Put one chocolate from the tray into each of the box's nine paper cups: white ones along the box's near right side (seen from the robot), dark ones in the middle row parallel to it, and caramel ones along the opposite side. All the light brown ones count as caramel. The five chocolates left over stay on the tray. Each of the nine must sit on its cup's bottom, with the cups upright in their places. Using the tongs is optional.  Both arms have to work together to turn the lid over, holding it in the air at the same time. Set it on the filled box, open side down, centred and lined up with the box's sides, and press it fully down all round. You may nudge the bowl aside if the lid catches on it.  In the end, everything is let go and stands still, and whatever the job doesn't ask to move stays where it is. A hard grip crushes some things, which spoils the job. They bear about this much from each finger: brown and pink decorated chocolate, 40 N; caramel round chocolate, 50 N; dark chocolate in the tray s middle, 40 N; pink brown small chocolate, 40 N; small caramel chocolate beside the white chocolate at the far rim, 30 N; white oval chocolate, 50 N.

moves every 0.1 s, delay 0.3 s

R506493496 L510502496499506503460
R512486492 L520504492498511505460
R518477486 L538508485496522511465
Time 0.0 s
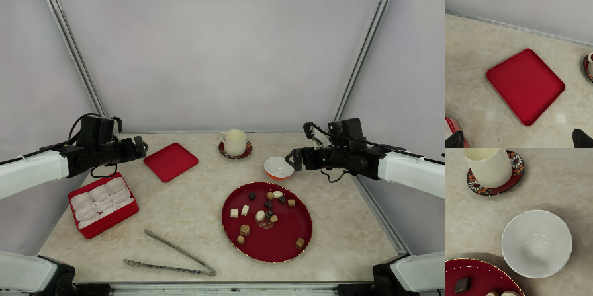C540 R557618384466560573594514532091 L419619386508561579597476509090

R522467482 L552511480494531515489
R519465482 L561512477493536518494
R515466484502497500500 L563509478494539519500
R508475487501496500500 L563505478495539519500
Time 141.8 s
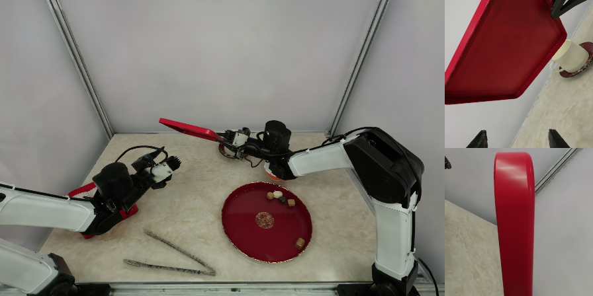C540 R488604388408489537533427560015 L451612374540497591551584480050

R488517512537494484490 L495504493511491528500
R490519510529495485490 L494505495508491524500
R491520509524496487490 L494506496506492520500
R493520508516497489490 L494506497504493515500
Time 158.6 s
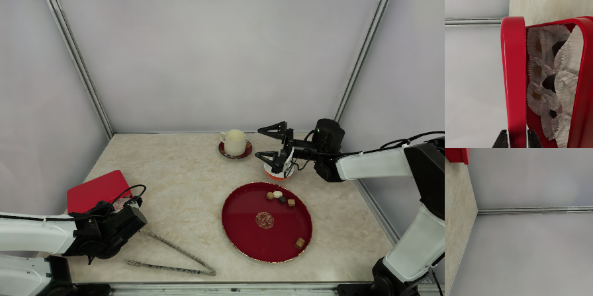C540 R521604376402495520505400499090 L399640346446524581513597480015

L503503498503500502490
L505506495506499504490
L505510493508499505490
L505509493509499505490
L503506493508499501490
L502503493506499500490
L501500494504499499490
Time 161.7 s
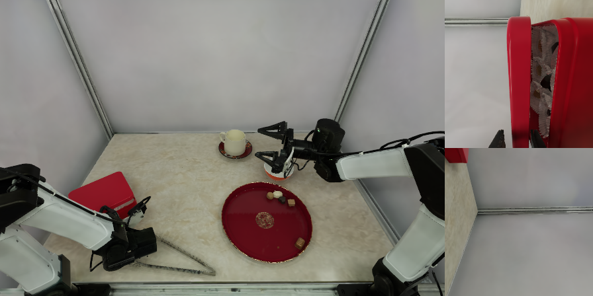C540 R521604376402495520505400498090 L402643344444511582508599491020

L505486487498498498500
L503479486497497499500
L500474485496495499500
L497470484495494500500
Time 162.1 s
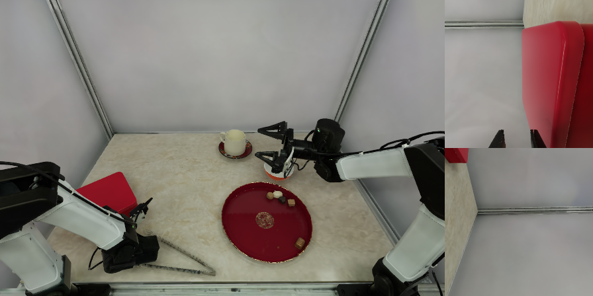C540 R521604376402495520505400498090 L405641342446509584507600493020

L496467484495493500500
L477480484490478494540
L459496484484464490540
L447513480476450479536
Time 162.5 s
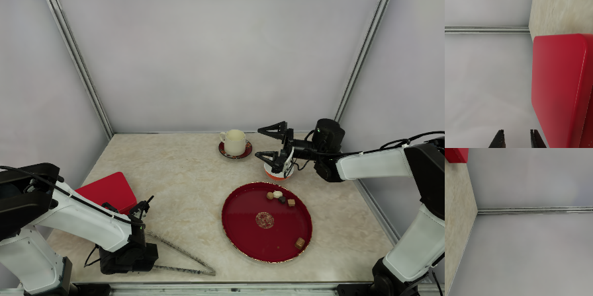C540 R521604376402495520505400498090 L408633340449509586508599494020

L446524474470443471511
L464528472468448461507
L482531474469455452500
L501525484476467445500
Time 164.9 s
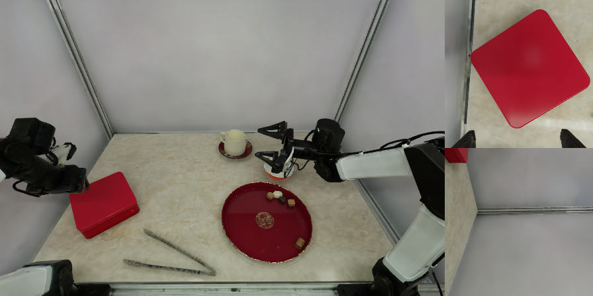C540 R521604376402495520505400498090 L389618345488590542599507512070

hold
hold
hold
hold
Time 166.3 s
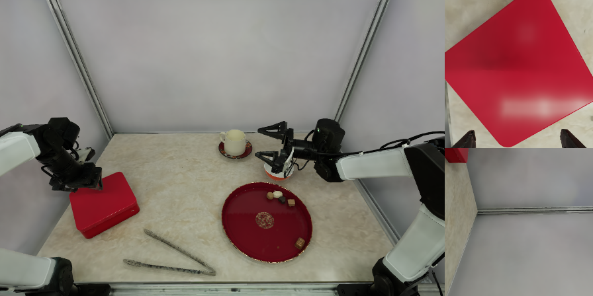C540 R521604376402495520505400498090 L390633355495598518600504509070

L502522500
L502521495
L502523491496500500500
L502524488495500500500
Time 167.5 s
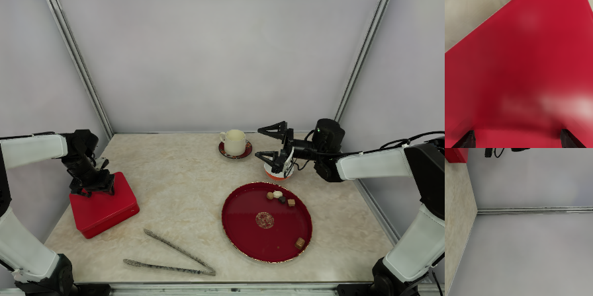C540 R521604376402495520505400498090 L389649362495599510600504509070

L503520486494501500500
L503520485494500500500
L503520485494500500500
L503520485494500500500
L503520485494500500500
L503511486494500500500
L503502487494500500500
L503479485496500500500
L502457484498500500500
L502440472506500501520
L502432459515499502520
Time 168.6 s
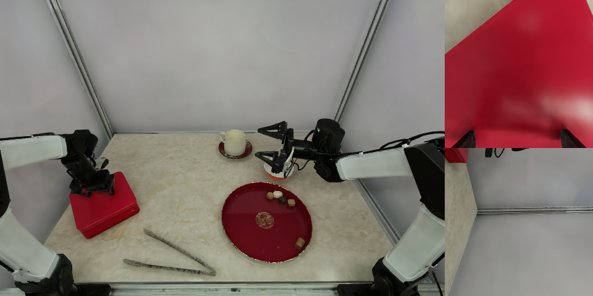C540 R521604376402495520505400498090 L389649362495599511600504509070

L504441447518499502513
L504456443515500501500
L504477451509499501500
L503490460504499500500
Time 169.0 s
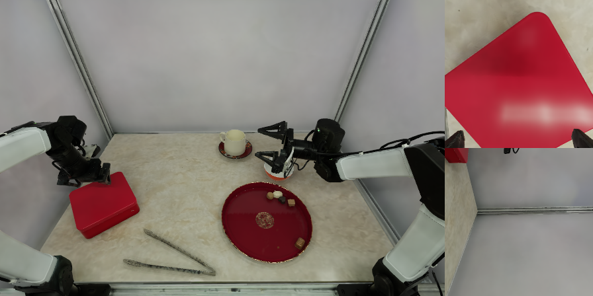C540 R521604376402495520505400498090 L389631360494596526599504509090

L502499469500499500500
L502503475498499500500
L501508481496499500500
L501512485495499500500
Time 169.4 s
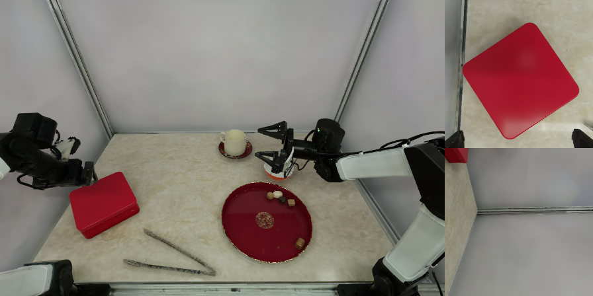C540 R521604376402495520505400498090 L390617349492589545599504510090

L501513487494499500500
L501513488494499499500
L501512488495499499500
L501512488495500499500
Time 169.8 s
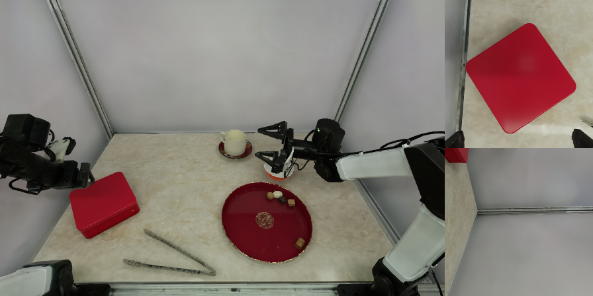C540 R521604376402495520505400498090 L391615346492588547599503510090

L501511490495499500500
L500506493497500500500
L500502497
hold
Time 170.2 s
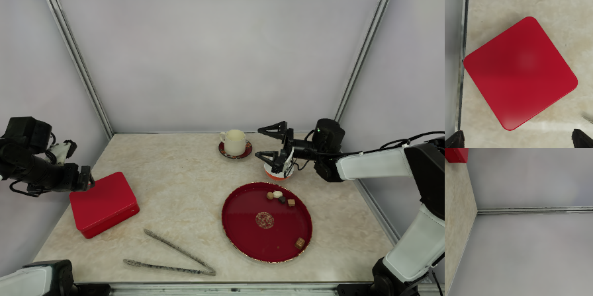C540 R521604376402495520505400498090 L391617345492589545599504510090

hold
hold
hold
hold
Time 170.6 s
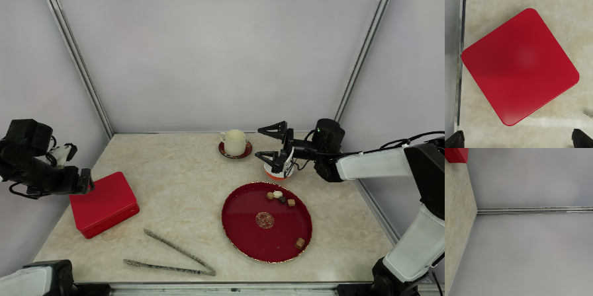C540 R521604376402495520505400498090 L391618343492590543599504510090

hold
hold
hold
hold
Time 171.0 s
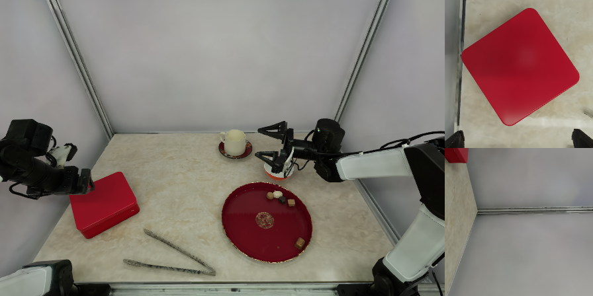C540 R521604376402495520505400498090 L391618343492590543599504510090

hold
hold
hold
hold
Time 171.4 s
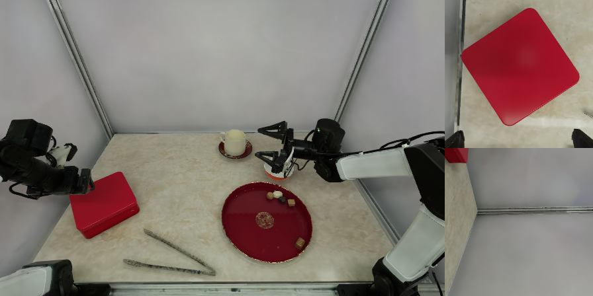C540 R521604376402495520505400498090 L391618343492590543599504510090

hold
hold
hold
hold
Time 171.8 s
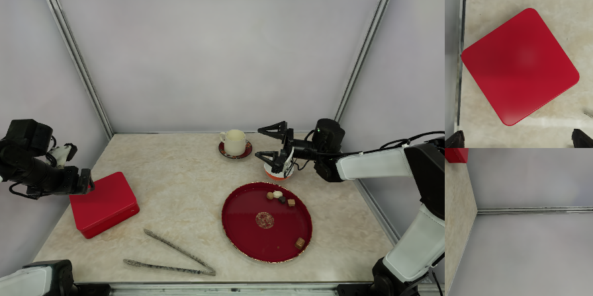C540 R521604376402495520505400498090 L391618343492590543599504510090

done
